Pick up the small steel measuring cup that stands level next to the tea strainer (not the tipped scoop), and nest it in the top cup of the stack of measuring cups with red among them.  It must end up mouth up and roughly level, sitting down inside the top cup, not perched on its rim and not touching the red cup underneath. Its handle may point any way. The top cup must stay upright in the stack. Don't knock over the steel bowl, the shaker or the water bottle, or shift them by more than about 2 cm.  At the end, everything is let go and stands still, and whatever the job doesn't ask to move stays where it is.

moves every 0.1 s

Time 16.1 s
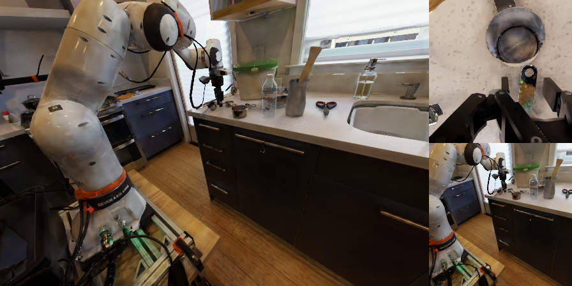C532 R499578491500600500476500597036e451481385

R500500501500500500460
R500500501500500500468
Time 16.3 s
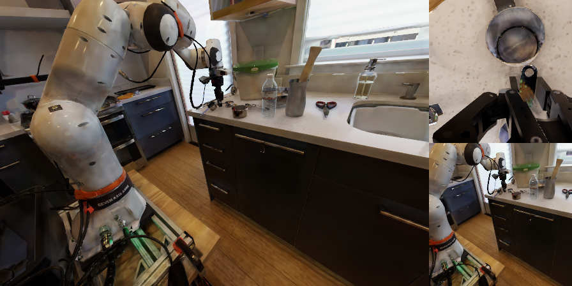C532 R499578491500600500476500597020e451481385

R500500501500500500477
R500500501500500500483
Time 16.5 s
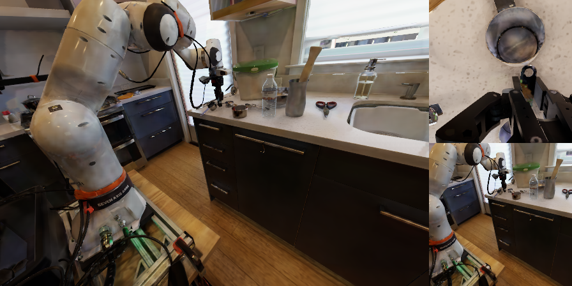C532 R499578491500600500476500597017e451481385

R500500501500500500483
R500500501500500500483
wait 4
R500494500
R500487500
R501472496
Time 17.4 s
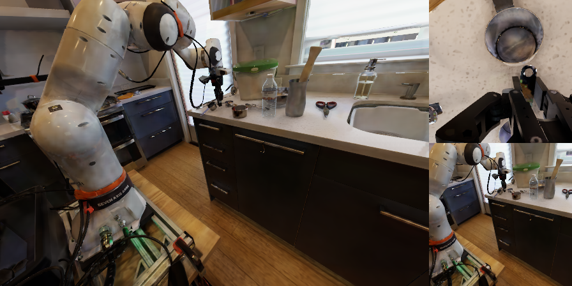C532 R499577491500600501476499597017e451481384

R502458492
R504450480
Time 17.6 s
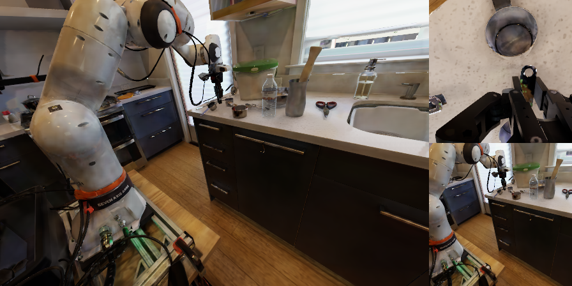C532 R500571491501600502476499597017e450479383

R505446469
R506456461
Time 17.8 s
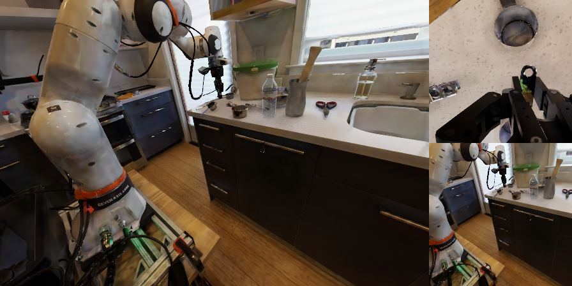C532 R502563488501600502476498597017e449475380

R505468455
R502483458
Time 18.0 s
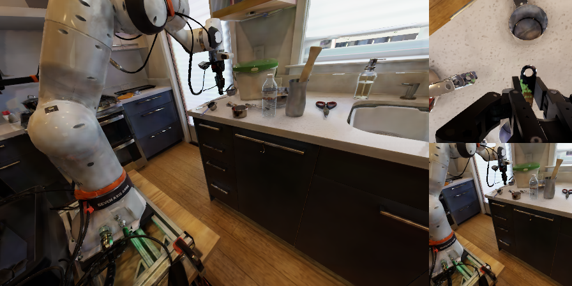C532 R503558483501600502476498597017e448471377

R499492463497500501490
R496497474
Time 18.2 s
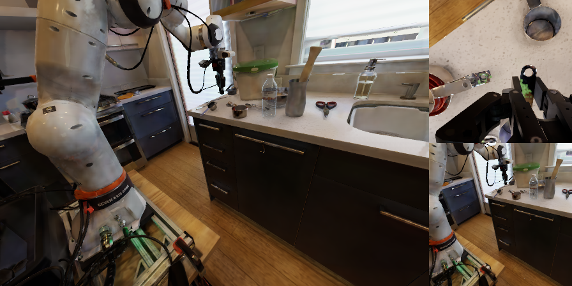C532 R504557479500600501476499597017e447469374

R495499484
R495500491
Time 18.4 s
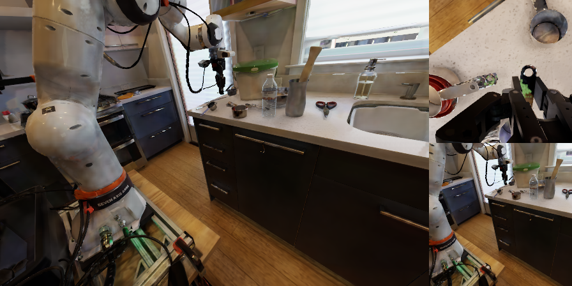C532 R503557477500600500476500597017e446468373

R497500494
R498500495
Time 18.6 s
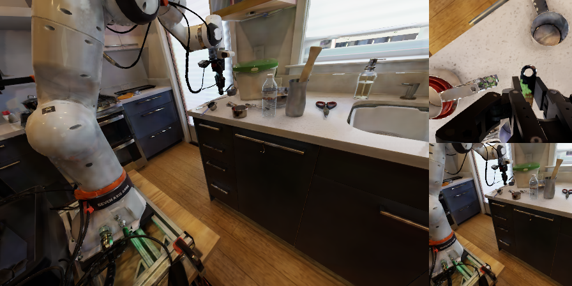C532 R503557476500600500476500597017e446467373

R499499496
R499498496
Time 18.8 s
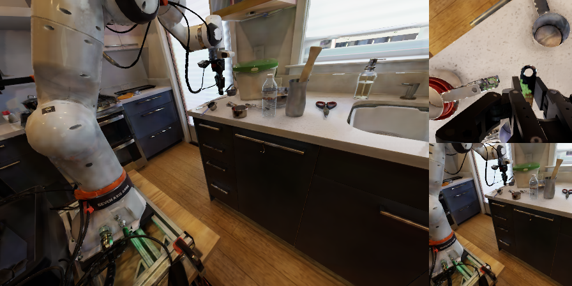C532 R503557476500600500476500597017e446467372

R499498498
hold
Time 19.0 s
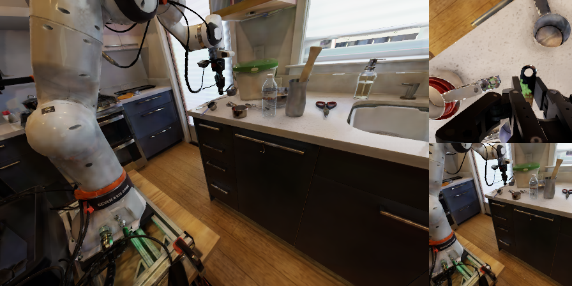C532 R503556475500600500476500597017e445467372

hold
hold
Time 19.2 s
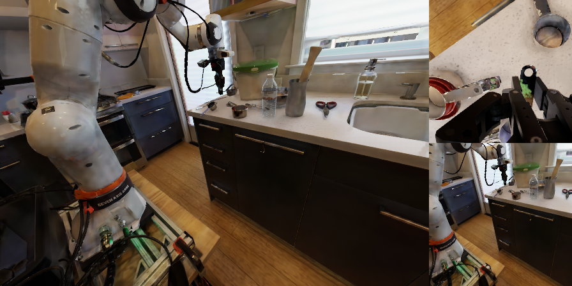C532 R503556475500600500476500597017e445467372

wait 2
R503501493
R504501485
R507500471
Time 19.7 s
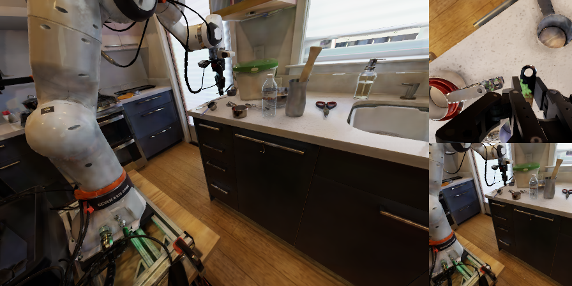C532 R503557473499600500476500597017e445466371

R509499460
R507498460
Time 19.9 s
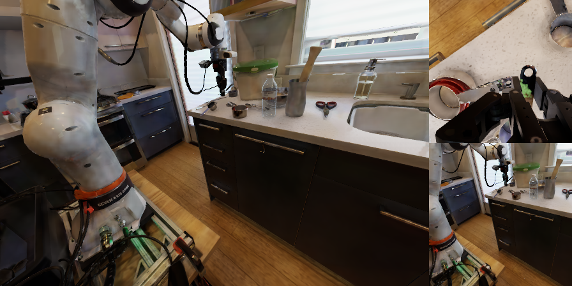C532 R505557468499600500476500597017e444464368

R506499457
R505500455
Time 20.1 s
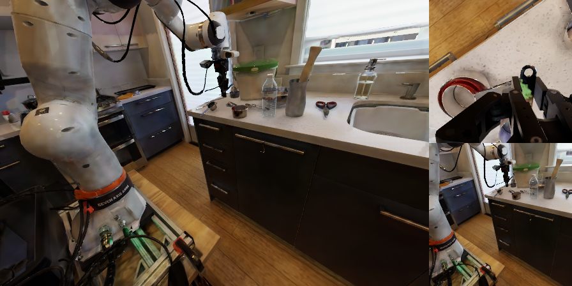C532 R506557462499600500476500597017e443461365

R504500459
R506502456
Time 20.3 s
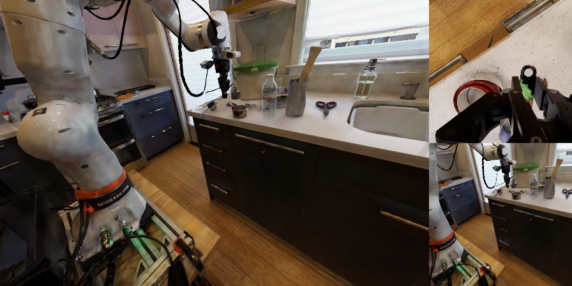C532 R507557456499600500476500597017e441459361

R507503454
R506503460
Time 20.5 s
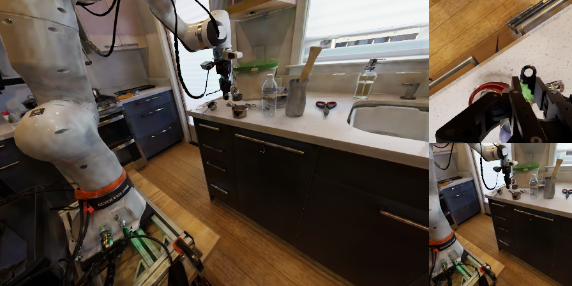C532 R508558449499600500476500597017e439457359

R506506464
R505509468
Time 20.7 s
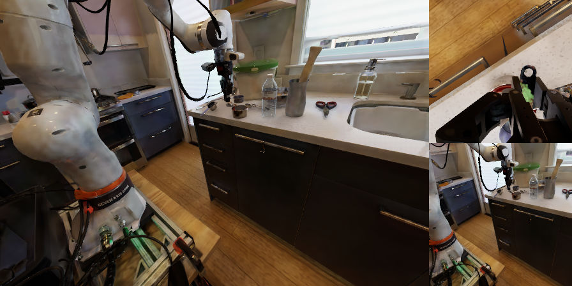C532 R509559444499600500476500597017e437455356

R503507478
R502507486
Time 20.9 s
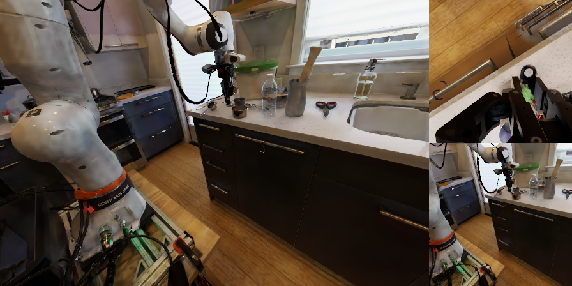C532 R510561441499600499476500597017e436455355

R502507493
R502507499
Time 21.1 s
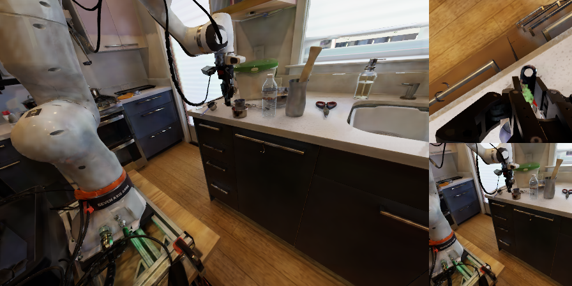C532 R509563439499600499476500597017e436454355

R502507503
R503507507
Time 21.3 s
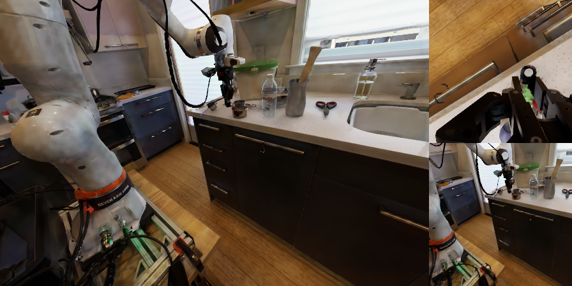C532 R509564439499600500476500597017e436454355

R504507509
R504508510506500499490
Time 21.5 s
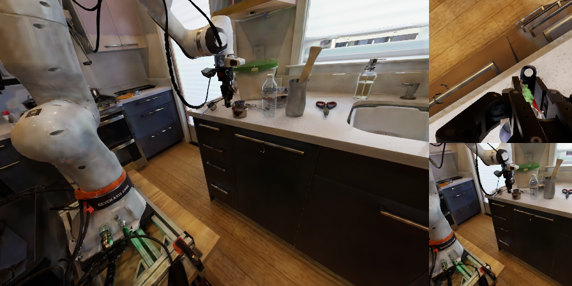C532 R509564439499600500476499597017e436454355

R504510511510500499490
R503511508514500500490
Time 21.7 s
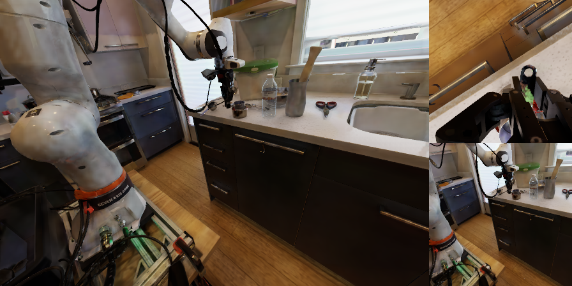C532 R509566441500600504476496597017e436454355

R504510502516500500490
R503506499513500499490
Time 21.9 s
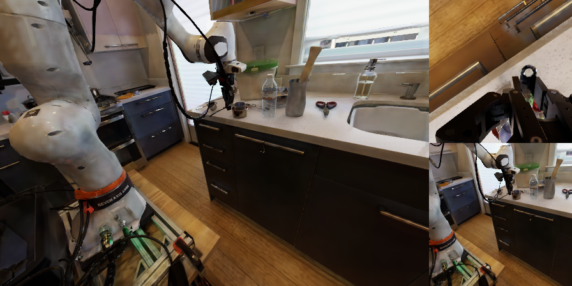C532 R510569442499599514477486596017e436454354

R502504498511500499490
R499503500510499499490
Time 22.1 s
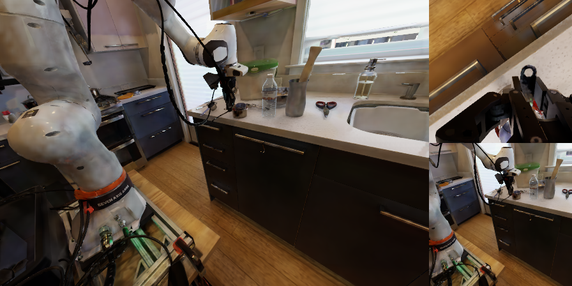C532 R511570441499598520477480595017e435454353

R498501502508499499490
R498499502504499499490
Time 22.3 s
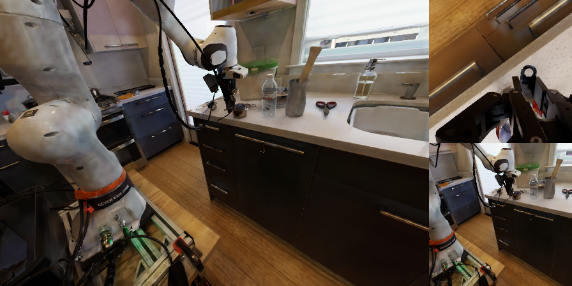C532 R510571440499597524477477595017e435453352

R499497502
R499496504
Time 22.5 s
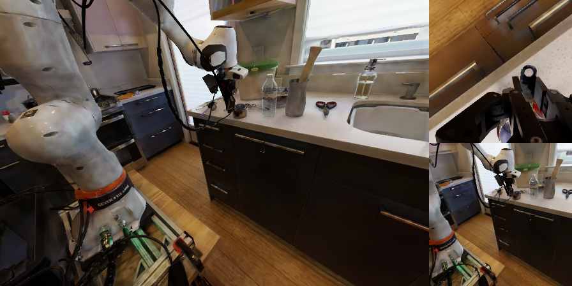C532 R510571440499597524477476594017e434453352

R500496504
R500496504
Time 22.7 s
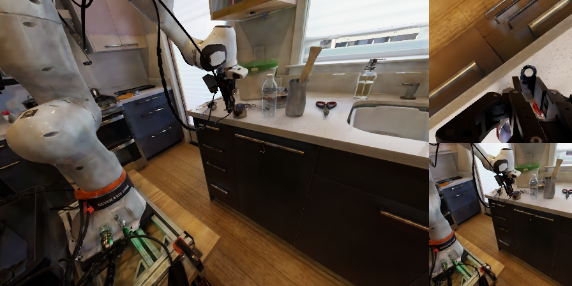C532 R510571440499597524477476594017e434453352

R500496504
R500497503
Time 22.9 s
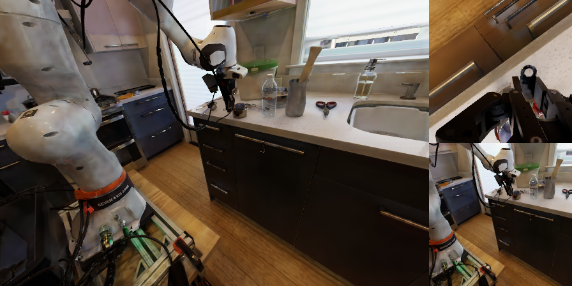C532 R510570441500597525477476594017e434453352

R501498502
hold
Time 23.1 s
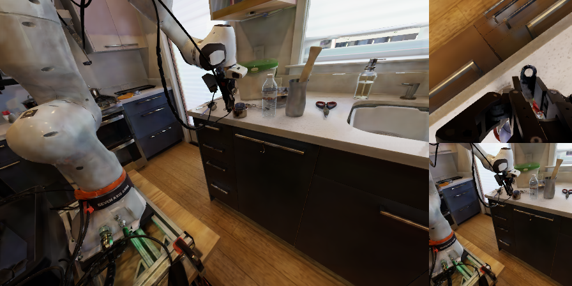C532 R510570441500597525476476594017e434453352

hold
hold
R501500501501500500514
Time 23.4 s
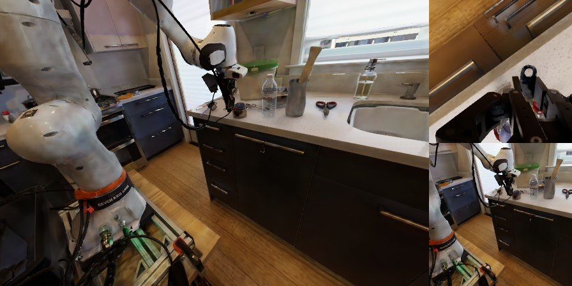C532 R510570441500597525476476594017e434453352

R501500501501500500513
R501500501500500500513
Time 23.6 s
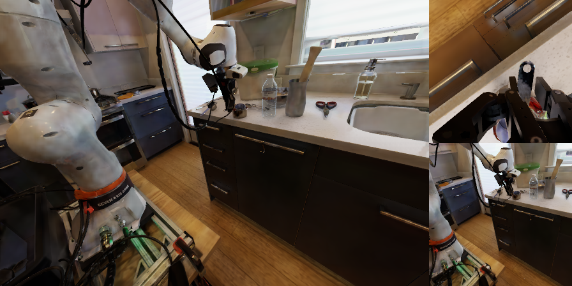C532 R510570441500597525476475594027e434453352

R500501501500500500506
hold
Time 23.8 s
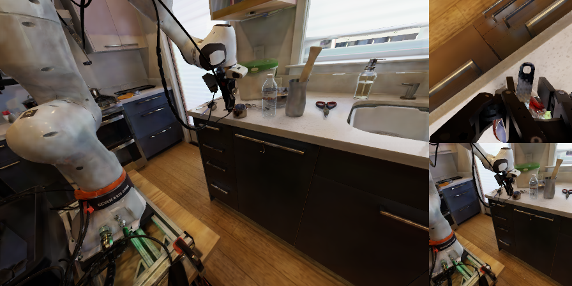C532 R510570441500597525476475594030e434453352

hold
hold
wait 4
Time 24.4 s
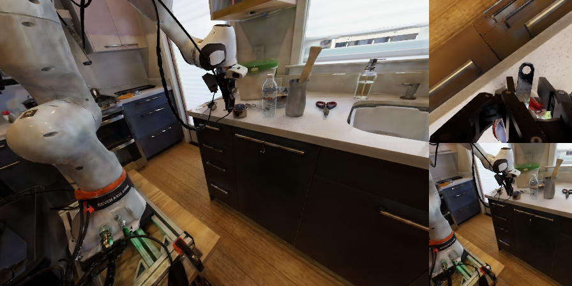C532 R510570441500597525476475594030e434453352

R501495499500500500514
R501489497500500500514
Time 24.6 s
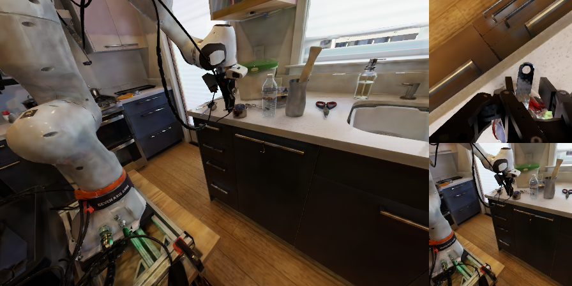C532 R510569441500597526476475594036e434453352

R500474495500500500511
R499461491
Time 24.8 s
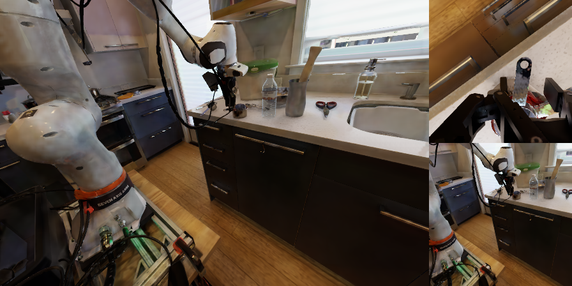C532 R511567441501597526476475594044e433452351

R497453490
R495450489
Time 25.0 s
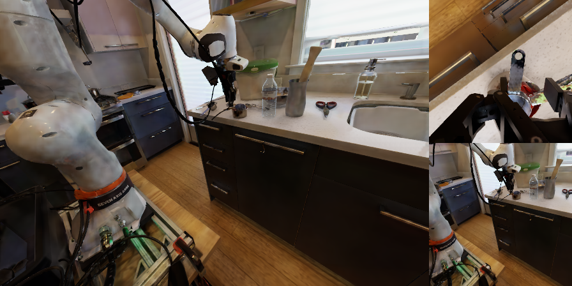C532 R512560441501596526476475594044e430451350

R494458491
R494467492
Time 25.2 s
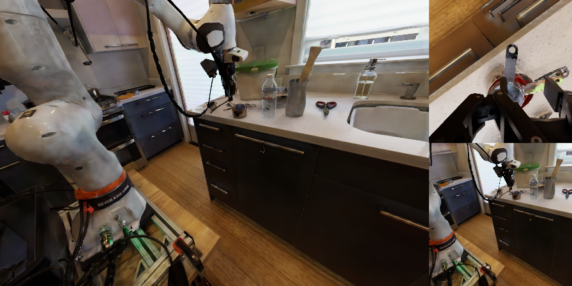C532 R511554440502596526476475594044e427450349

R495481493
R496490493
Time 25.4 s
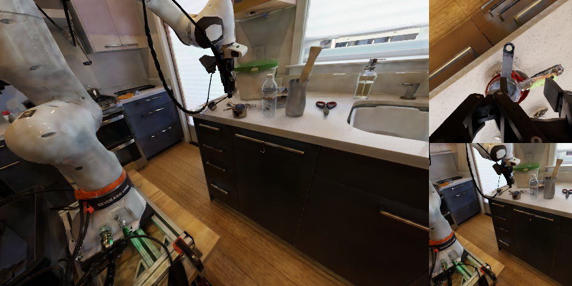C532 R511551440502596526476475594044e425450348

R496496493498500503500
R496498494498500503500
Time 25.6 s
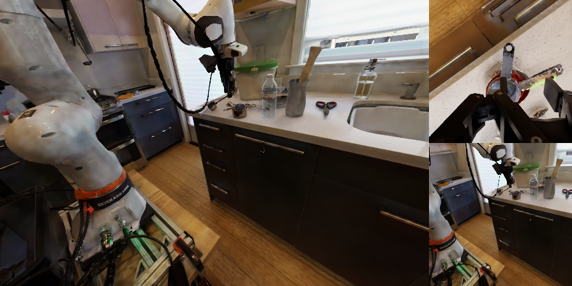C532 R511551440502596526476475594044e425450348

R497498494
R497497494
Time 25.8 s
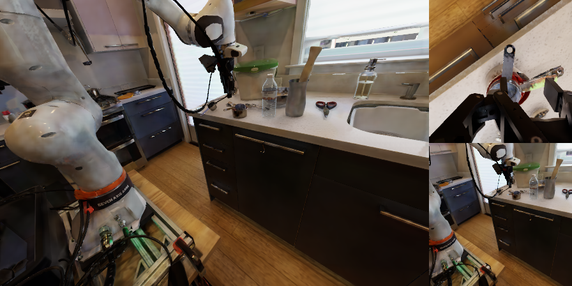C532 R510551440501597526476475594044e425450348

R498497495
R499498497
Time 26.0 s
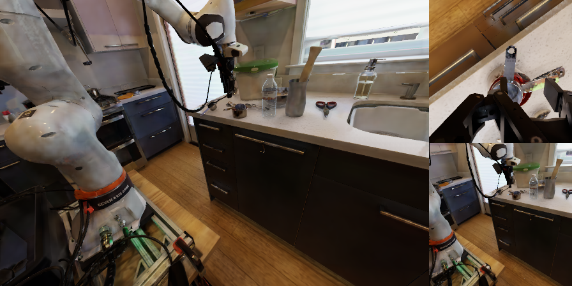C532 R510550439500597525476476594044e425450348

R499498499
hold
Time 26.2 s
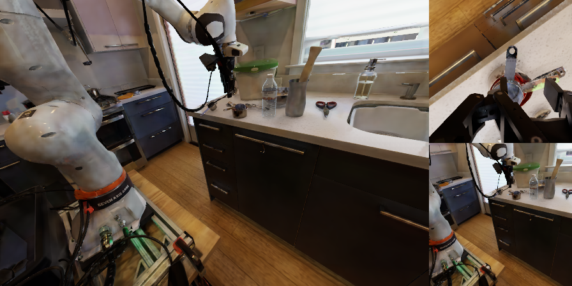C532 R510550439499597525476476594044e425450348

hold
hold
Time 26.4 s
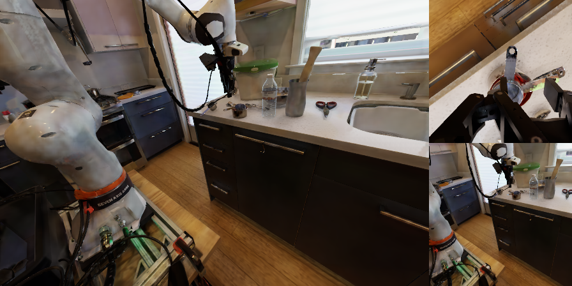C532 R510550439499597525476476594044e425450348

hold
hold
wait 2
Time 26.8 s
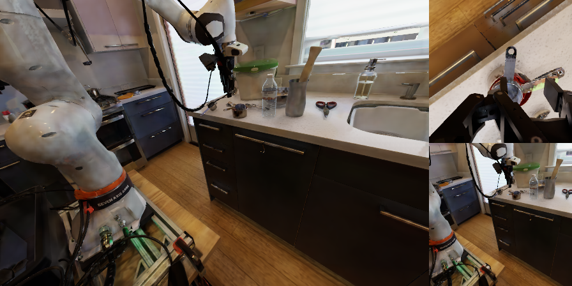C532 R510550439499597525476476594044e425450348

hold
hold
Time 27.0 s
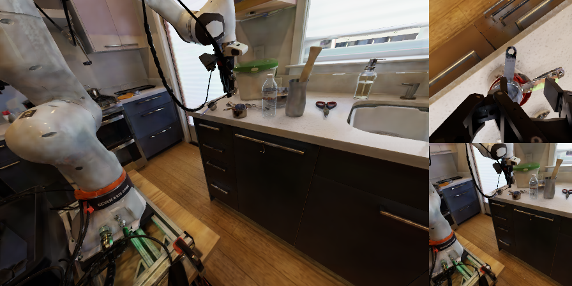C532 R510550439499597525476476594044e425450348

hold
hold
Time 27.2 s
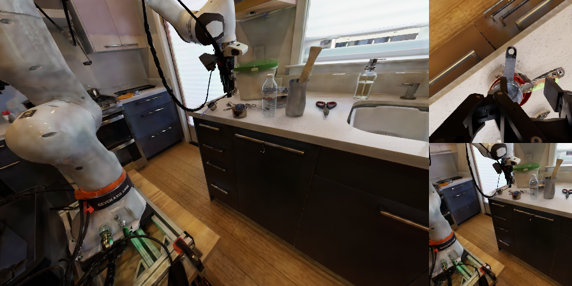C532 R510550439499597525476476594044e425450348

hold
hold
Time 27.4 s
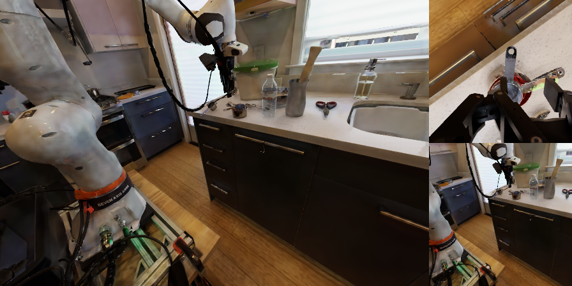C532 R510550439499597525476476594044e425450348

hold
hold
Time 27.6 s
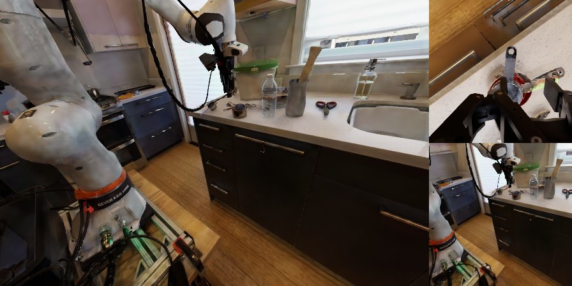C532 R510550439499597525476476594044e425450348

hold
hold
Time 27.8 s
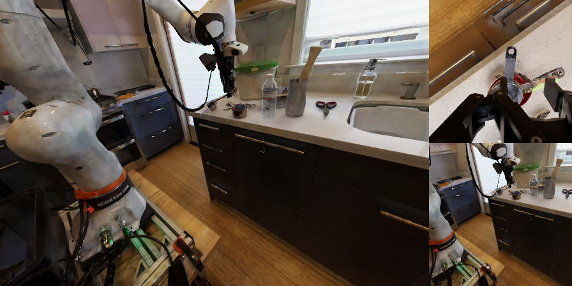C532 R510550439499597525476476594044e425450348

hold
hold
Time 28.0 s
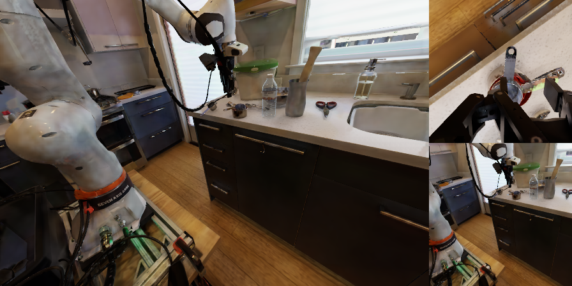C532 R510550439499597525476476594044e425450348

done
